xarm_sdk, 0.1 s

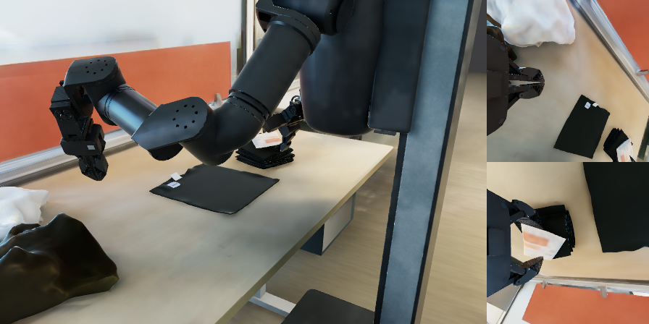R 394 -332 83, 67 -32 -67, 66 -15 74, 73. L 495 350 150, 29 -41 -86, -82 -57 0, 0. Camera -327 952 544, 51 -79 -35, -84 -55 0
right.set_servo_cartesian([394.3, -331.7, 82.6, 132.2, 6.4, 70.3])
right.set_gripper_position(667)
left.set_servo_cartesian([495.3, 350.1, 150.1, -179.8, -30.2, -55.1])
left.set_gripper_position(0)

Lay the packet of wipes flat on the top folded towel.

right.set_servo_cartesian([386.0, -326.3, 80.5, 135.6, 5.7, 70.7])
right.set_gripper_position(664)
left.set_servo_cartesian([495.4, 350.1, 150.2, -179.8, -30.2, -55.1])
